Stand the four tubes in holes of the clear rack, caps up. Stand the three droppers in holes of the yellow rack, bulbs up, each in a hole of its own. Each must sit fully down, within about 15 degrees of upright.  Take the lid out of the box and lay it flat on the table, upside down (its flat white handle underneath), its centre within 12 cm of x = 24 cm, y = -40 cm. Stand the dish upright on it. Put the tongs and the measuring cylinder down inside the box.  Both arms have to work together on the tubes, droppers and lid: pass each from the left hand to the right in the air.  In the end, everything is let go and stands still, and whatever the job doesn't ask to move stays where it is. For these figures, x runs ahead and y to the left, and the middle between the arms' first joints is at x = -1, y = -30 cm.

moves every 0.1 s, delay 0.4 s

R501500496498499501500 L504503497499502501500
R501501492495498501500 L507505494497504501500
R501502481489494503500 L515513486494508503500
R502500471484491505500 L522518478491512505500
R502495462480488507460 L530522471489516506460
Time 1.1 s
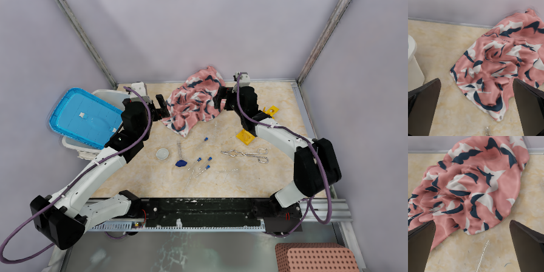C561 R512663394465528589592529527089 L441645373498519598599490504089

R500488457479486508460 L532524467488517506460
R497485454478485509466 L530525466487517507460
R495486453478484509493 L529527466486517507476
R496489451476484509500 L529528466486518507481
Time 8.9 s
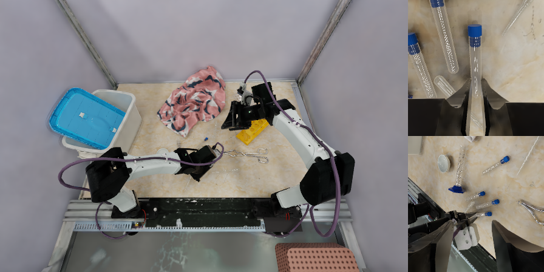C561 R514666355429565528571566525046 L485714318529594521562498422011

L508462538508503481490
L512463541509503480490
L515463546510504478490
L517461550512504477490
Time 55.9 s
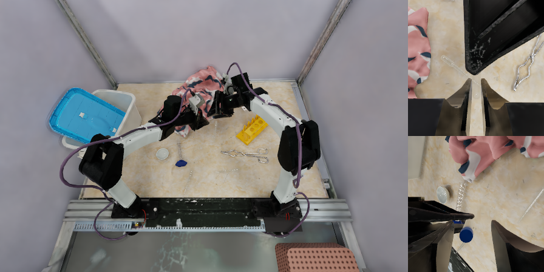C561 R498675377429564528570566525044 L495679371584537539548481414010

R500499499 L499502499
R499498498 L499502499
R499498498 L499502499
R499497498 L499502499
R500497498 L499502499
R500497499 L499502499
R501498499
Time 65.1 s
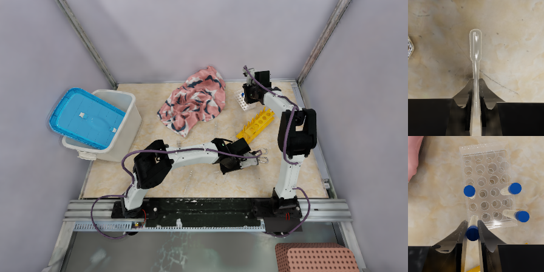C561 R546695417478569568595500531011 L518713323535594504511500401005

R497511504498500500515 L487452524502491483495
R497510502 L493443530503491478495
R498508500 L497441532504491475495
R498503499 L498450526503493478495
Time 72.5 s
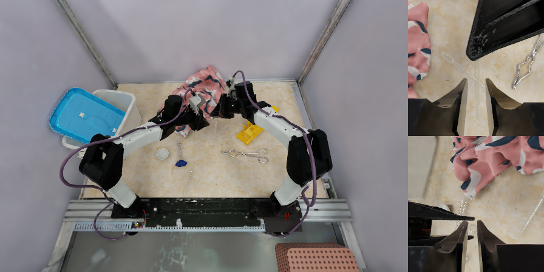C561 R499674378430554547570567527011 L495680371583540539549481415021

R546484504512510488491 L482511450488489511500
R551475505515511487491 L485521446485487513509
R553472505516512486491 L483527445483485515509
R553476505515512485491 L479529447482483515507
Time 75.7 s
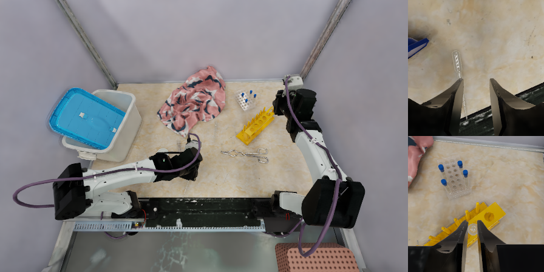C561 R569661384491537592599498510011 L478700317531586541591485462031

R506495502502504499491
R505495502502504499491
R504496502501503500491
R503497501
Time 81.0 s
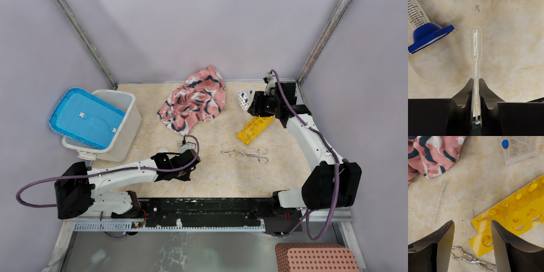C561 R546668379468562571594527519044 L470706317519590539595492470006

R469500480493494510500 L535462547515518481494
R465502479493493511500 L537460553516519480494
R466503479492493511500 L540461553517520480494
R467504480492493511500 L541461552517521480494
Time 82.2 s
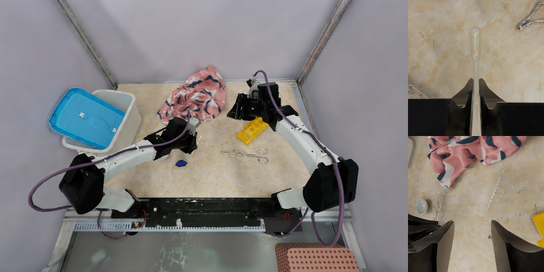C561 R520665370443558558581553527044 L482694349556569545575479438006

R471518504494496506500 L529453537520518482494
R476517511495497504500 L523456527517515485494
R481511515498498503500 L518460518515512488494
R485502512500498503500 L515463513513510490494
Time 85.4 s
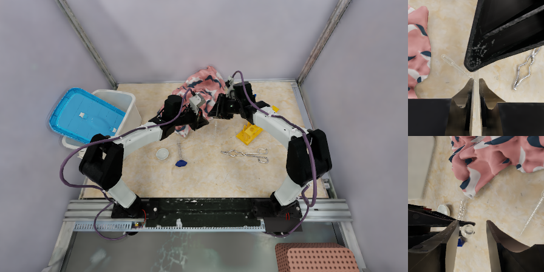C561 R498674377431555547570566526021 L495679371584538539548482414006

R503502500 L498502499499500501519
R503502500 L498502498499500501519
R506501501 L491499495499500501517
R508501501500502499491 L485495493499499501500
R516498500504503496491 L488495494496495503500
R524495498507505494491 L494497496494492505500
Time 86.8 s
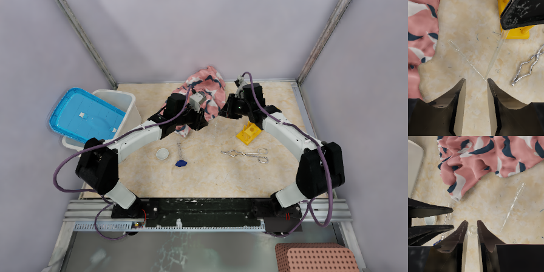C561 R509670377440554559578557527010 L493678370573550547562479425025

R552491494515511484491 L513524509482475515500
R552491494515511484491 L511526508482475516500
R551490495515511484491 L510528505481476516500
R550488496516511484491 L508529503481476517500
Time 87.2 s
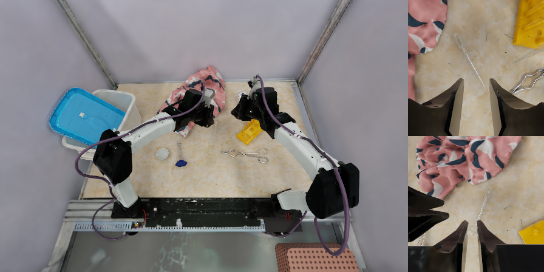C561 R525665375456550574588541525011 L499683375554566552580478444031

R548488497516510484491 L505532500482478516500
R544489497515510485491 L502532496484481515500
R536491499512508488491 L498531492486485513500
R530495500510506489491 L495531490489489511500
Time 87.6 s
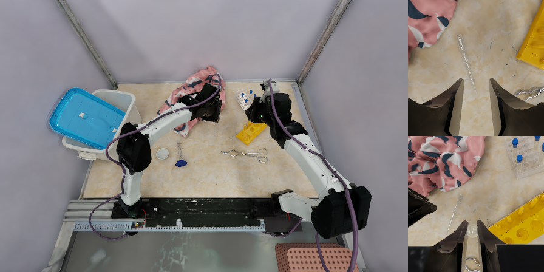C561 R538662373469545584594527520011 L504685379538577552591481463031

R526498501508505491491 L496530490492493509500
R523501500506505492491 L497528491494496507500
R518500500505504493491 L501525494496497505500
R512502501504503494491 L503522496497498504500
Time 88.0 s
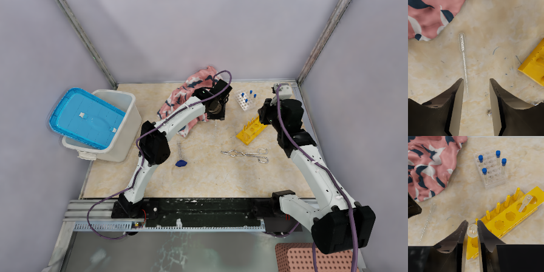C561 R552657371484535592599511513011 L508691383519587546598487483031

R509505502502502496491 L503520496498499504500
R507510502500502497491 L503520496498500504500
R507512503499502497491 L503519496498500503500
R505512503499501497491 L503519496498500503500
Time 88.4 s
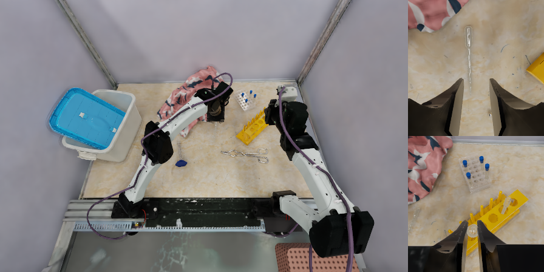C561 R557657371490531594600504509011 L506695381514589542599490488031

R504513503 L503519496498500503500
R504513502498501498491 L504518496499500503500
R504512502 L504517497499500503500
R503510502 L503516497499500503500
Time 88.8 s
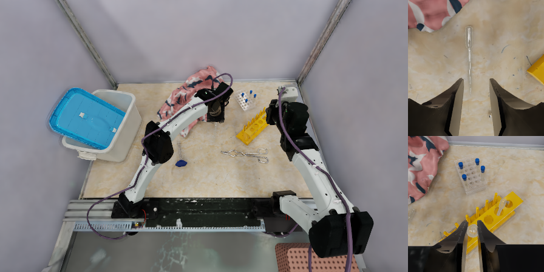C561 R559657372492530595600502508011 L506695381513590542599490489031

R503509501 L502514498
R503509501 L500507499
R503508501
R503508501 L499497502
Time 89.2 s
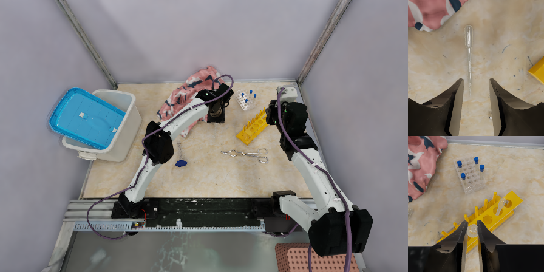C561 R559658372492531595600501508011 L507697381512590542599491489031

R502506501 L500497501
R501502500 L500497501
L500497501
L500497500
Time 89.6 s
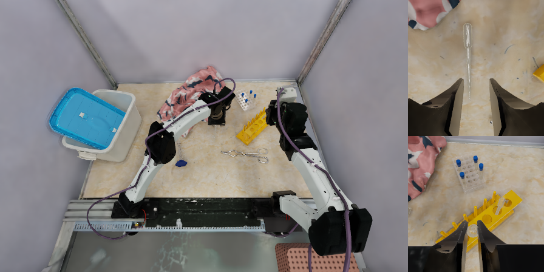C561 R559660372492532595600501508011 L507701380511591541599493489031

L500497500
L500497500
L500497500
L500497500
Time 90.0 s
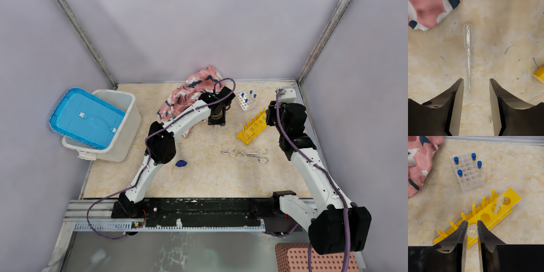C561 R560661372493532594600500507011 L507701380510591541599494489031

R499503501499500500491 L498502502499500500500
R499507502497500500491 L495507503498499501500
R497518506494499500491 L493520503496500503500
R495528510490499500491 L491532502494501505500
R495537514487499499491 L492540500493501506500
R495540516486499499491 L492541499493501506500
R498535517488500499491 L492532500494501504500
R499529518489500499491 L493523501496501503500
R499517518493500500491 L494518501496501502500
R499508517496500500491 L495519500496502502500
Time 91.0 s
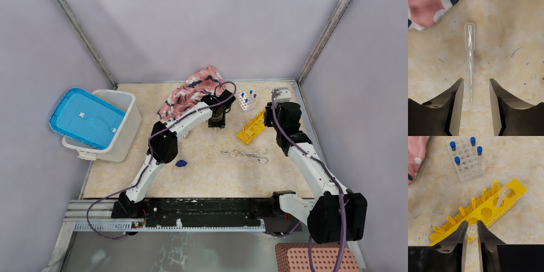C561 R560671375494543590600500507011 L506708379507592537599497489031

R498500513 L495519499496502502500
R498495511500499500491 L495517500497502502500
R498492510501499500517 L495514500497502502500
R498492509501500500517 L496514500497502502500
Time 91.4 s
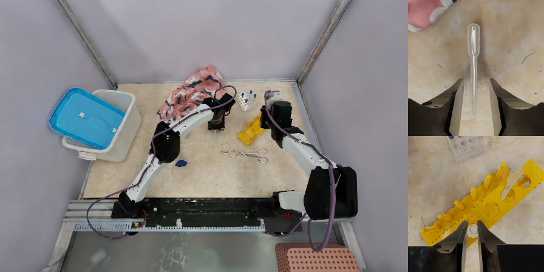C561 R559685378494556583600500507011 L505713379504594535599499490031

R498492507501500501515 L496514500497501502500
R498491506 L496514500497501502500
R499490507 L495514500497502502500
R498491506 L495513500497502502500
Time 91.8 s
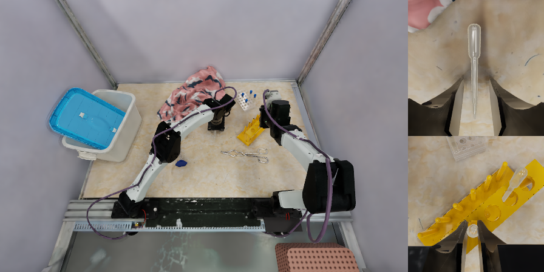C561 R559686379494558581600500507018 L505714379504594534599500489031

R498492506 L496513500497501502500
R499497502 L496513500497501501500
L496513500
R500496493 L496512500498500501468
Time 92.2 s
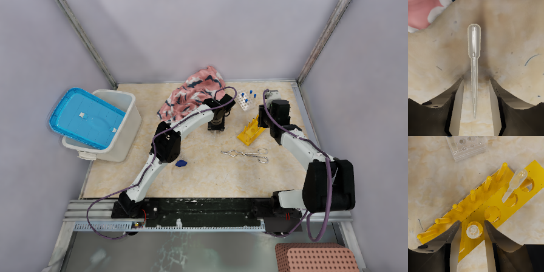C561 R559686380494558582600500507026 L505714379504594534599500489031

R500489487 L496512499499500502468
R497477480499499501500 L496512498499499502479
R494463474500498503500 L494510497498499503495
R494464478501498503500 L494510496498499503495
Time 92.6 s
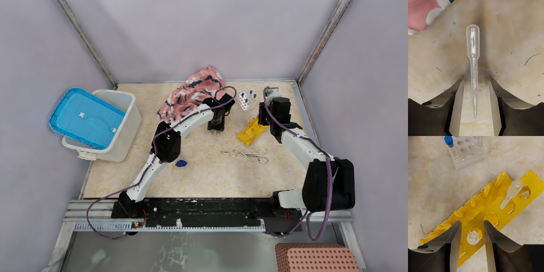C561 R559684381494556583600500507026 L505714379505594533599499488026

R485469482499496506500 L495505497499499502494
R476481483495495509500 L495500498
R467489483491492512518 L496488498501501500495
R462488483490491514518 L496476499504502497494
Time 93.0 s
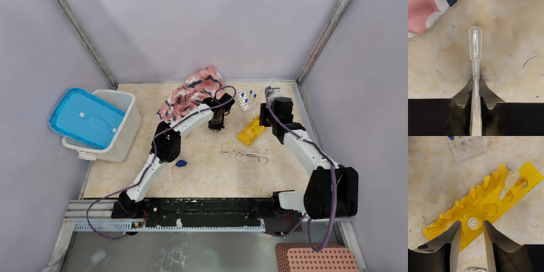C561 R560679377494557582600500507026 L506714380506594534599499488006

R460487485490491516514 L494465497507506494495
R459489485490491516500 L493453495511511490495
R458497485489491517500 L492443494514516487494
R457504484488491517500 L498433497518519482494
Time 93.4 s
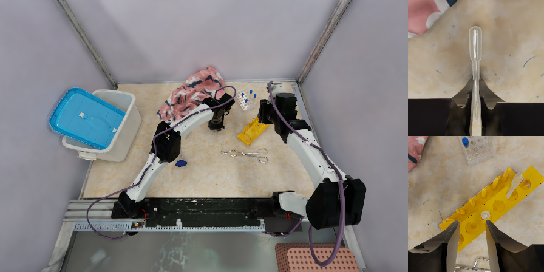C561 R556672375490557581599504509031 L506714380506594534599499488006

R456507484488490517500 L506427502522521478494
R456506485488490517500 L511425506525522475494
R455503487489490517500 L512429506525523474494
R455501487490491517500 L512435504524524475494
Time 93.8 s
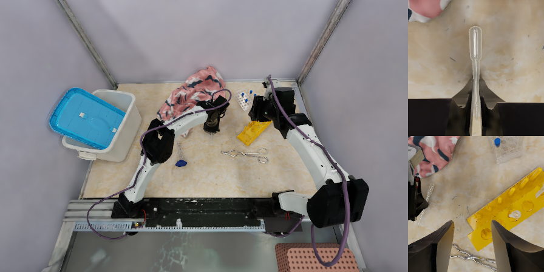C561 R545666373475560576597519517044 L499713375510594534598498479006

R455500487491491517500 L511438503524524475494
R455500487491491517500 L511438501524524475494
R455499488491491518500 L511436499525525475494
R455497490492491518500 L511433499525525475494
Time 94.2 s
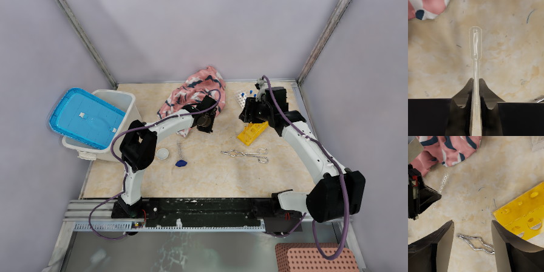C561 R534668370461563568592534521044 L496704374530586542591487461006

R455495492493491518500 L511432498526526475494
R454493493494491518500 L510432496526526475494
R456494501496492517500 L509435493525525476494
R457495508497493515500 L509437491524524477494
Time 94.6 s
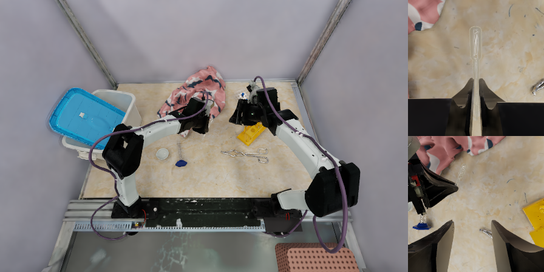C561 R523670367449563558585548523044 L494700373550574544580480443006

R463496516499495511500 L511442492520519481494
R469496519501496508500 L512447493517515485494
R475495518502497506500 L511452493514511488494
R480495515503497505500 L509457492512509490494
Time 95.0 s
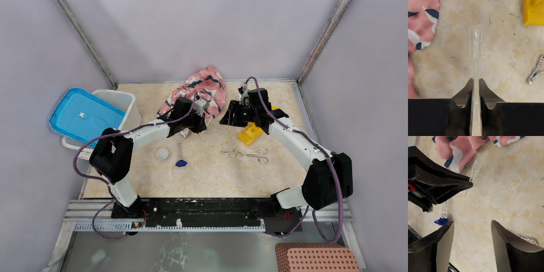C561 R512672366438561550577560523044 L492693373569558542564477427006

R485494508502497505500 L507460493510506491494
R487495506502497504500 L506461494509505492494
R487495505502497504500 L505462494509504492494
R486495506502497504500 L504464495508504493494
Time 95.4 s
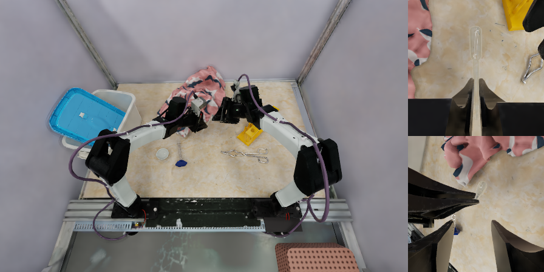C561 R504674372434559548574564523044 L494689372578549539554477419006

R486496506502497504500 L503472496507503495494
R486497505501497503500 L502483498504502497494
R487496504501497503500 L501495499
R488495503501498503500 L500503500
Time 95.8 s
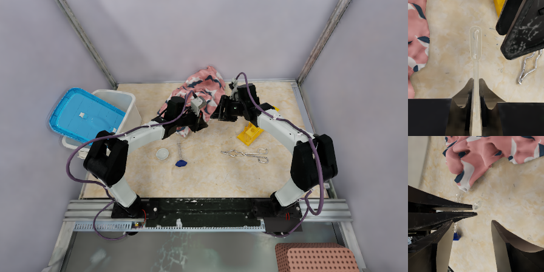C561 R503674374434558548573564523044 L494686372581546538551478417006

R490496501501498503500 L500505500
R492496500501498503500 L500504500
R493495500502498503500 L500504500
R493495500502498503500 L499504500
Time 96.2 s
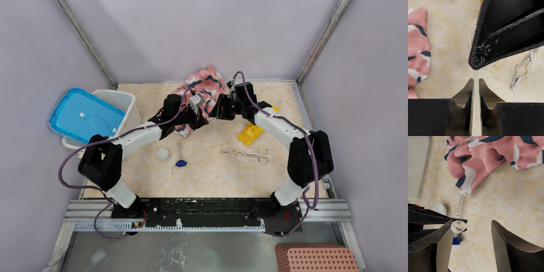C561 R500675377433557548573565524044 L495678371584538538548481414006

R493495499502498503500 L499504501
R493495499502498502500 L499504500
R494496498501498502500 L500504500
R496497498 L500504500
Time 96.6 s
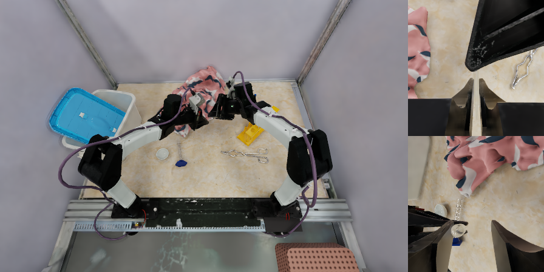C561 R500675377433557548572565524044 L495678371584538538548481414006

R498498498 L499504500
L499504501
L499504501
L500503500
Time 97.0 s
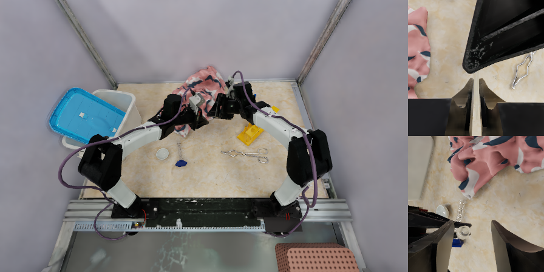C561 R499674378432556548572565525044 L495678371584538538548481414006

L500503500
L500503501
L499502501
L499502501
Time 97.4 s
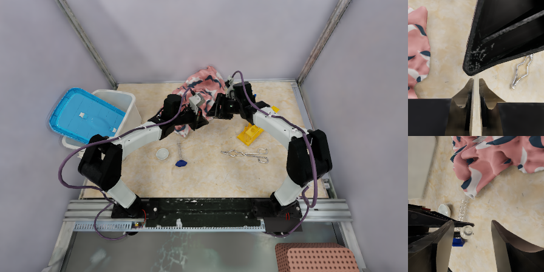C561 R498674377431555547570566526044 L495678371584538538548481414006

hold
hold
hold
R500500500500500500460
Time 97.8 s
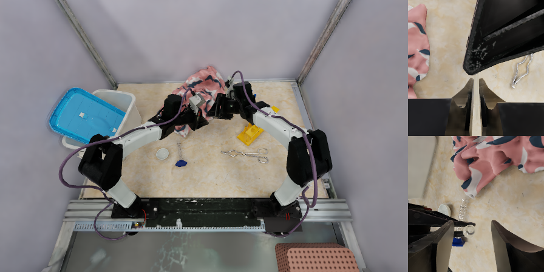C561 R498674377431555547570566526044 L495679371584539538548481414006

R500500500500500500460
R500500500500500500468
R502502501500501499491
R502502501500501499491
R502502501500501499491
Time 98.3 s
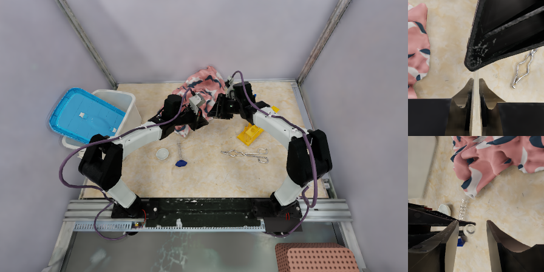C561 R498674377431555547570566526022 L495679371584539538548481414006

R502502501 L499499500500500500518
R502502501 L498498499500500500518
R503501501 L490495496500499500517
R503501500501501499491 L482491492
R514498497504503496491 L469487488499492500500
R523495495507506494491 L461478486500487499500
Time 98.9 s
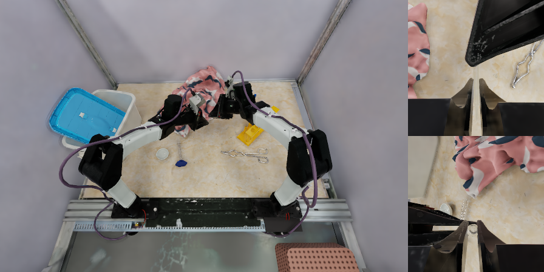C561 R498673377430554547570567526010 L495679371584539538548481414006

R535490489512509491491 L457472486500481498500
R543484485516511489491 L455473488499476498500
R548480485519512488491 L453479490497472499491
R549480487520512487491 L452485491495470499491
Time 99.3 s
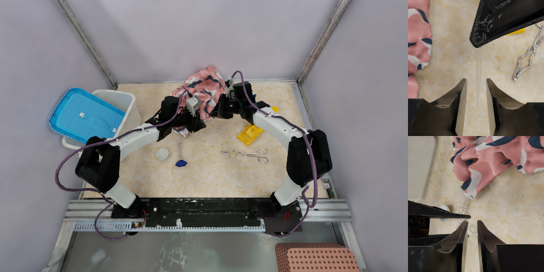C561 R498674377431555548571566526011 L491681370582542539550479416023

R549485489520513486491 L450487491494469499493
R549489489519513485491 L449489491493469499500
R549489489519513485491 L448490490493468499500
R549488490519513485491 L448491489493468499500
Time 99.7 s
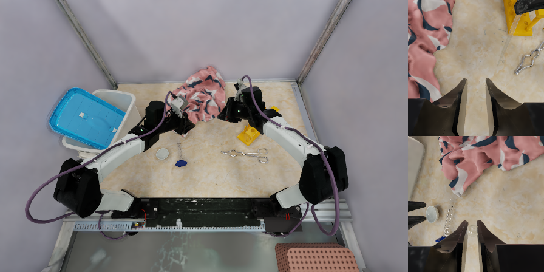C561 R508670373440554559578557526011 L479673365574540554565481426022

R550487490519514485491 L447493488492468499500
R550487490519514485491 L446494488492468499500
R550487489519514484491 L445494487492467500500
R550488489519514484491 L446493487493467500500
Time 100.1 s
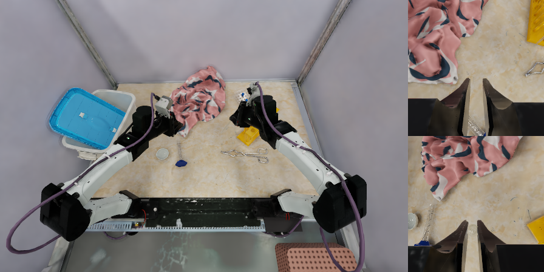C561 R523665367456548576588541525011 L464667362555541573584479449015

R548489490517514485491 L446490486494467500500
R546492491516513485491 L446484488495467499500
R535501497510510487491 L445481488497467498500
R524511502504508488491 L445480488498467498500
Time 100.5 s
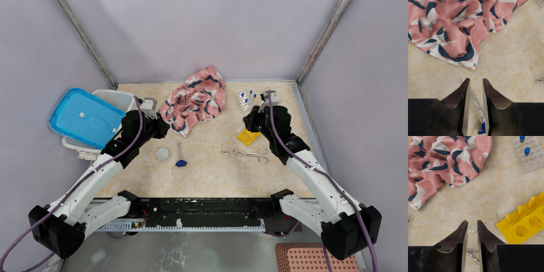C561 R536659362471537588594526519011 L450664358533545583594477475015

R513515505500505491491 L445485486498467499500
R507517506498503493491 L445487485497467499500
R505514504498502496491 L445488484498467499500
R503510503499501497491 L444488484498467499500
